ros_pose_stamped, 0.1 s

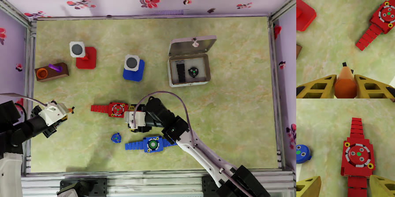R 302 93 82, 7 80 -59, 100 -3 8, 54. L 327 337 165, 40 -38 -83, -80 -59 -12, 18. Camera 307 20 862, 9 0 -100, -2 -100 0
right_pose: {position: {x: 0.3017, y: 0.0932, z: 0.0825}, orientation: {x: -0.626, y: -0.635, z: -0.349, w: 0.288}}
right_gripper: {position: 0.0538}
left_pose: {position: {x: 0.3274, y: 0.3367, z: 0.1649}, orientation: {x: 0.846, y: -0.447, z: 0.279, w: 0.079}}
left_gripper: {position: 0.0178}

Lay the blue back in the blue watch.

right_pose: {position: {x: 0.2646, y: 0.1025, z: 0.0735}, orientation: {x: -0.635, y: -0.677, z: -0.287, w: 0.237}}
right_gripper: {position: 0.0539}
left_pose: {position: {x: 0.3266, y: 0.3345, z: 0.1659}, orientation: {x: 0.844, y: -0.451, z: 0.280, w: 0.079}}
left_gripper: {position: 0.0032}
